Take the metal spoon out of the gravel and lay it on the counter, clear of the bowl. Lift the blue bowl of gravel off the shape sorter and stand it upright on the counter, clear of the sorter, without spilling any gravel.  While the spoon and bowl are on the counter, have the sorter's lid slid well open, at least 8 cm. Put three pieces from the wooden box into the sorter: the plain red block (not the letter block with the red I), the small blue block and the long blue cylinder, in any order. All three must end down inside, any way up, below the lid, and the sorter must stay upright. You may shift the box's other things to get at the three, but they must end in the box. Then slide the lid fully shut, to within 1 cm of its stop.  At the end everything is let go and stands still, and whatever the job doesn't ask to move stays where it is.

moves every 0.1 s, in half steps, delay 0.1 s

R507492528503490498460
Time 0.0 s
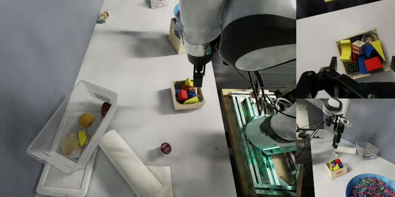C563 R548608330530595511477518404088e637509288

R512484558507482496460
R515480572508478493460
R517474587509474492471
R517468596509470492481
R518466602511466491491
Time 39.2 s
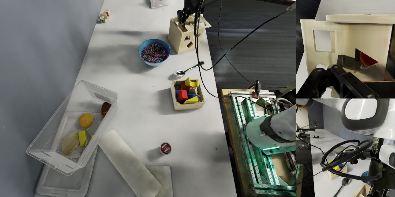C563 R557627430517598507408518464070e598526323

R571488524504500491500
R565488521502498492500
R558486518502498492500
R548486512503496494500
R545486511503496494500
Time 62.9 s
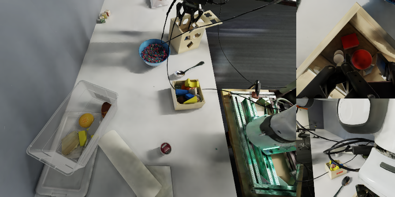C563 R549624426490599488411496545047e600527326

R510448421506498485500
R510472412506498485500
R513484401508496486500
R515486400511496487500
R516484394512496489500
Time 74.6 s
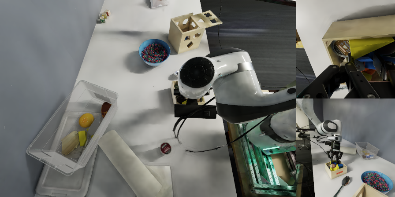C563 R546641327524591533403521513038e626509289

R499434514
R502428529500502504490
R505426541499504507490
R508432562496506509490
R509438577494508510490
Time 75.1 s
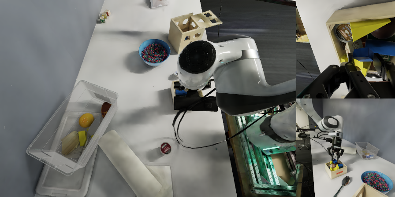C563 R546632331525591532403521514038e630509289

R510442591492510511490
R510456570494508510490
R508460571494508510490
R506460572494508510490
R506458584494510510490
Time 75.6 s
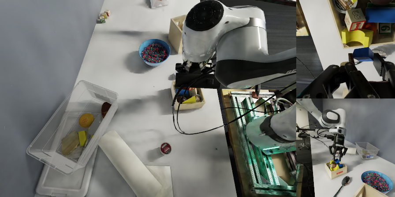C563 R547625345522594527403518518038e633509290

R504464571496508509490
R502466577494508510490
R501472580494510510490
R501472591494510510490
R499478579496508509490
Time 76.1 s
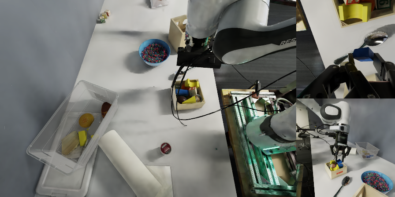C563 R549620358519596521404514523038e634509292

R497482584496508509490
R494484588494508510490
R493482598495510512490
R493486585496508509490
R493484589497508511490
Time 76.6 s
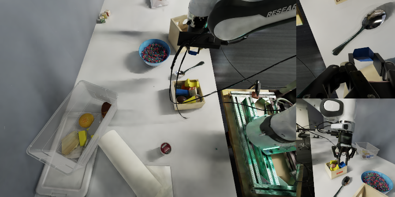C563 R551617372516597516405511528038e630509295

R490484593497508511490
R492482603497510511490
R493484589498508508490
R495486592498508508490
R496484594496510509490
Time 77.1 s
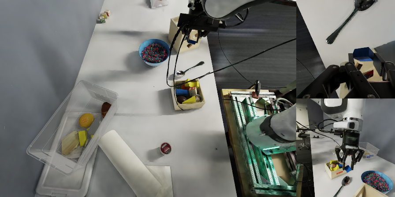C563 R551615387512599511406508533038e624510300

R496482603494510510490
R499484588495508507490
R500482590496508505490
R501482591494510506490
R500480598495510507490
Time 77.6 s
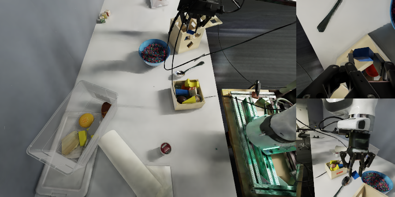C563 R551613402507600507407504538038e617513306

R502482586494508506490
R503484583496508505490
R501486575495508503490
R500486569496508505490
R501486564496508505490
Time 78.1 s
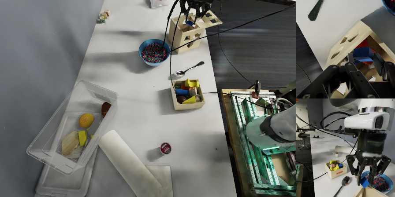C563 R551611415503600503409502542038e611516312

R504488555497506504490
R504488548497506502490
R504490536
R504494532
R505498529
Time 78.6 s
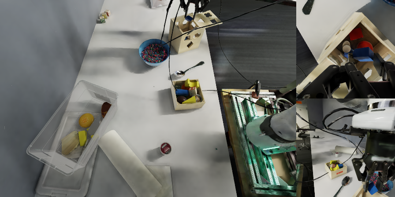C563 R551610422502600501411501545038e607519317

R505500529499504503490
R507500528
R507500528
R508498523
R506496519
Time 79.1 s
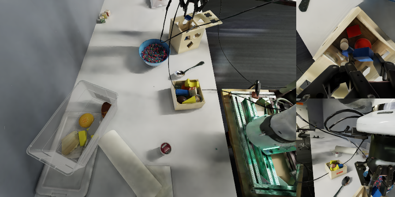C563 R551611425501600501411501545038e605521319

R506494515
R507492512
R508492509
R508492509
R507494508
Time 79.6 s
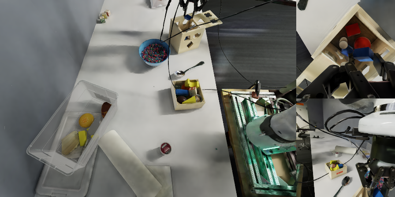C563 R551611426501600501411500546038e604522320

R503496505
hold
hold
R496502497
hold
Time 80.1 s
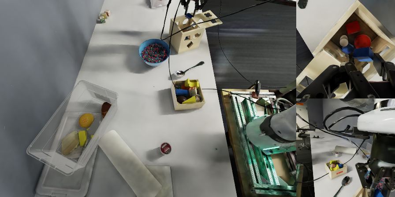C563 R552610427500600501411500546038e605522321

hold
hold
hold
R498520497493502504490
R495542491488502507490
R496570493488500507490
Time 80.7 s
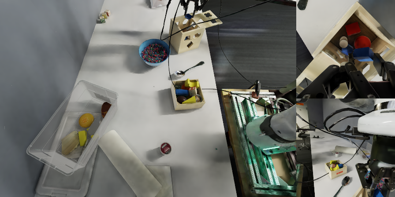C563 R552611427499600499412500547038e604522321

R498590497490500503490
R499574498
R497576502
R497572502
R498568501
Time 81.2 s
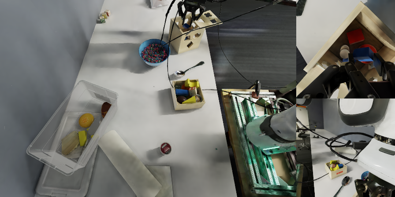C563 R551625426498600492412502547038e601526325

R500552500
R502544499
R500538500
R502534499
R502532499
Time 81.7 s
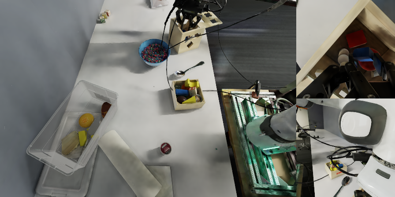C563 R551634426499600492412502547038e599528327

R502530499
R502526499
R500526500
R500524500
R503522501
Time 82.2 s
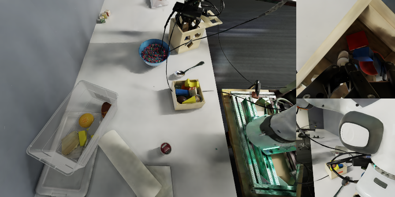C563 R551638426498600492412502547038e598530328

R503516501
R503510501
R502506499
R502504499
R501504497
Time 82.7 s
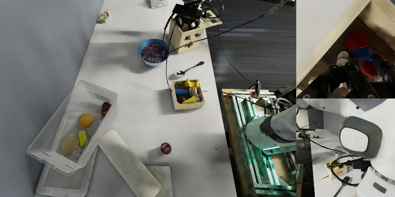C563 R551640427498600493412502547038e597530329

R502500495
R501496493
R501494493
R499492494
R500494496
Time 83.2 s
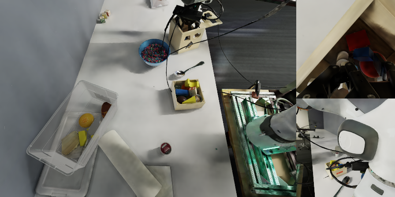C563 R551641427497600494412501547038e598530329

R501496497
hold
hold
hold
hold
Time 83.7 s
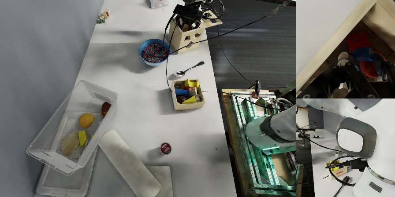C563 R551640426497600494412500547038e598529328

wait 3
R501500502500500500514
R501500502500500500508
R501500502500500500508
R501500502
R501466502
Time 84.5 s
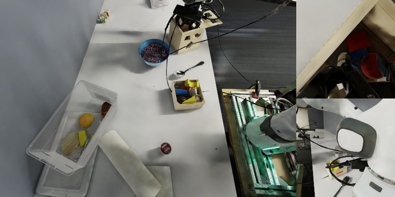C563 R551640426497600494412500547046e598529328

R501432502
R501396502
R502368499
R505372488498494497500
R506388478498490497500
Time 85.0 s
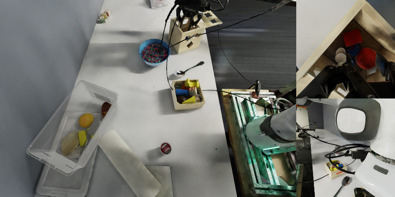C563 R550628427494600494411497546045e601526325

R505426460498480497500
R502456446498470497500
R501478428497460499500
R501488412497452499500
R500490402497448502500
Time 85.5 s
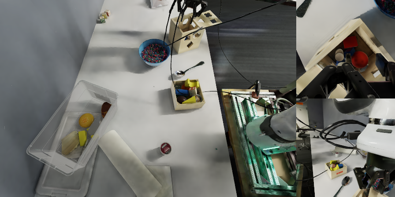C563 R548616420493599493405495532045e606521320

R499486397497446504500
R499486397498444505500
R500486399501444506500
R501490401501444506500
R501492403503444505500
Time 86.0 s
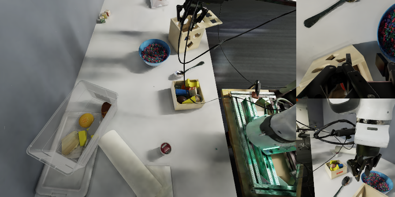C563 R545614402491599487400491499045e612516312

R500494406504444507500
R500496406504444507500
R499496409504444507500
R499496409504444507500
R498496411504446507500
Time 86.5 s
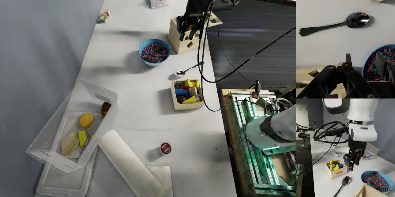C563 R542614384490598482408484465045e619512305

R498494411504446507500
R498498414504446507500
R498500414505444509500
R497506417505444509500
R495510418503446510500
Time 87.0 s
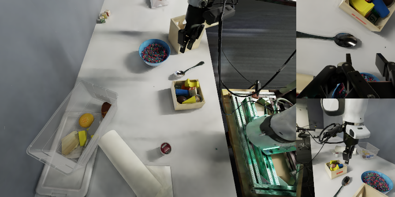C563 R540614369491597478424479439045e624510300

R494518421503446510500
R494522423503446510500
R492530424501446511500
R490534425501446511500
R488538426500448512500
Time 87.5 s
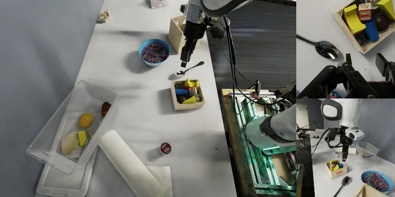C563 R539619352495597475454475415045e627510296

R487538432500452512500
R489528449500464509500
R491528464502474508500
R492526474501482506500
R492526482501488506500
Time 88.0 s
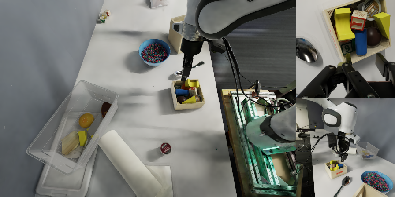C563 R537626340497596473479473406045e626509295

R492524486500490504500
R490520490502492503500
R489518492502494503500
R487518493
R487518493501496502500
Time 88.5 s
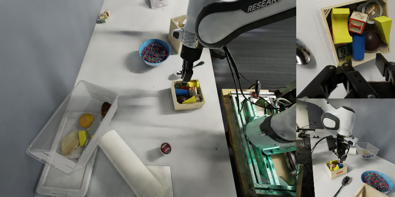C563 R538630337497596472485472405045e626509295

R487520493501496502500
R486516496
R488512500
R488506502
R489502504
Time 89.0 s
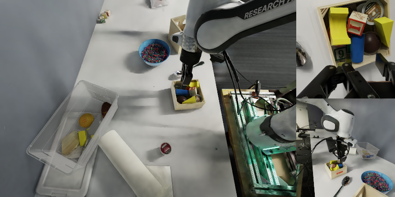C563 R538633335497596472488472405045e625510295

R489502504
R489502504
R489502504
R491502505
R494500506
R496498505
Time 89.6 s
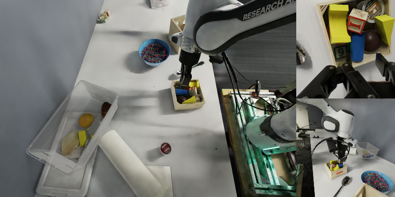C563 R537633335496596473488472405045e625510295

R497498504
R497498504
hold
hold
hold
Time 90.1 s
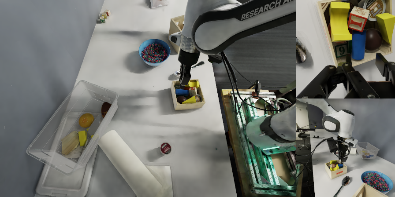C563 R536633336496596473488473405045e624510296

hold
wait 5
R500516496500502500491
R498532492500506500491
R498532492500506500493
R498540492
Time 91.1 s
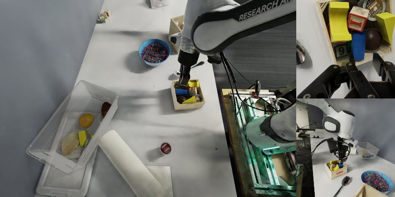C563 R535635335496596472487472405036e623510296

R498540492
R498538492
R499530494
R500526496
R500522496
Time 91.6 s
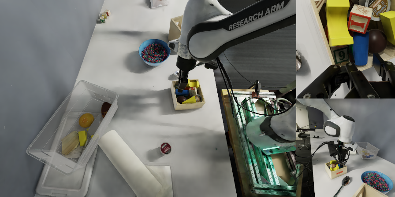C563 R535640334497596471485471405036e619511297

R501524493
R501524493
R500526491
R501522493
R500516496
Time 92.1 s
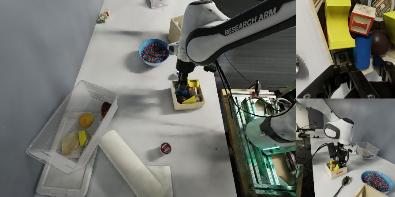C563 R535643333497596471485471406036e618511298

R500510496
R500508496
R500506496
R500506496
R500504496
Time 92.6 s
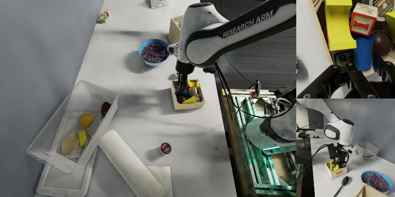C563 R535645333496596472485472405036e617511298

hold
hold
R504496503
R504496503
R504494503
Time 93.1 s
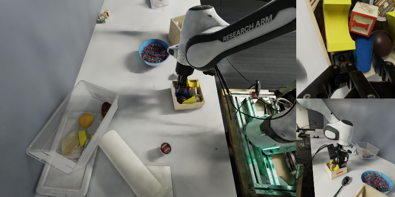C563 R535646333496596473485473405036e617511298

R502494499
R502496499
hold
hold
hold
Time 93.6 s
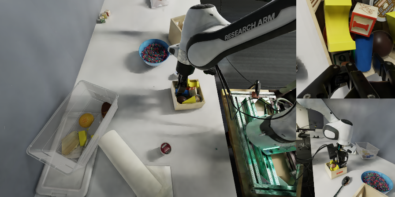C563 R535645333495596473485473405036e618511298

hold
hold
R500500500499500498464
R500500500499500498464
R500500500499500498467
R500500500499500498474
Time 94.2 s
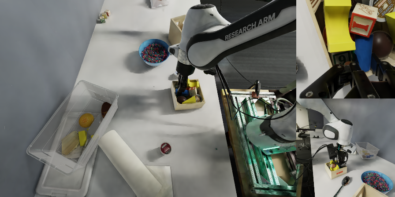C563 R535645333495596473485473405027e618511298

R500500500499500498474
R500500500499500498474
hold
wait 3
R498480505
R499460507
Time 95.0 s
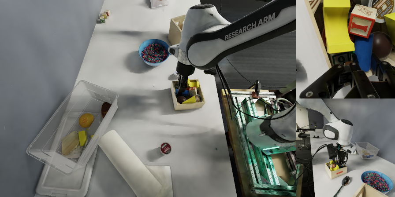C563 R535645332496596472485472405027e618511298

R499440514
R504428519
R509420545506504499490
R515418567511508499490
R524418599514512497490
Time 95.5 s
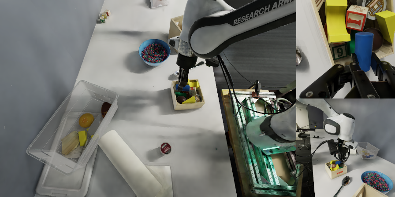C563 R535635335495596471486471405027e622510297

R528418619515514494490
R527430620515514494490
R523444614515512494490
R519456604512510493490
R512474571509508492490
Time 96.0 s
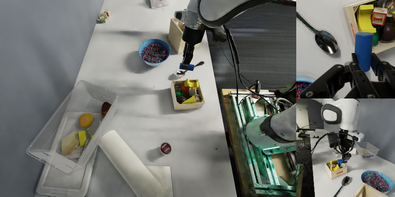C563 R539622355494597479480478405027e626510297

R510482575509508492490
R510488584509508492490
R512488599511510491490
R509492582509508492490
R510492586509508492490
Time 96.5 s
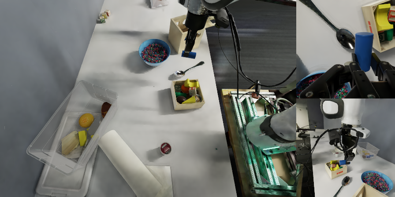C563 R541617366494598482476482405027e625510299

R509492589509506492490
R511490602512506493490
R510494584509504492490
R511492585509504492490
R512492590509504492490
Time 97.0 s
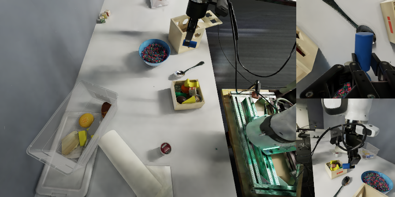C563 R544614382495599488470487406027e621511303

R512490603510504494490
R510494586509502495490
R511494588508502493490
R511492593508502493490
R511490602509502492490
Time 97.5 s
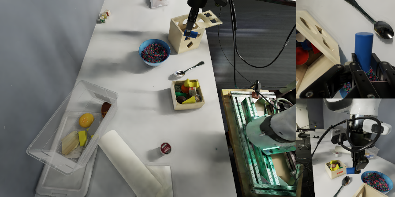C563 R546612396496600492465491407027e617513307

R509494585508500493490
R508496580508500493490
R506498572508500493490
R506496568508500493490
R506498563506500494490
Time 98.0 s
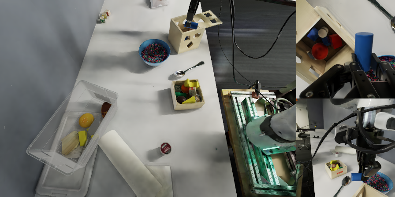C563 R548609408497600496462495407027e612516312

R506498556506500494490
R504500548504500495490
R503502537
R503506533
R502510531
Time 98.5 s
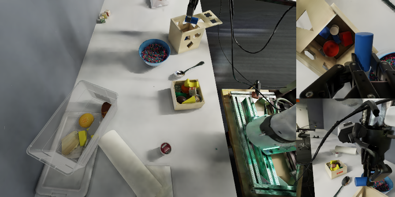C563 R549608415498600498461498408027e610517315

R502514531503498496490
R502516531
R500514528
R498512524
R497508520
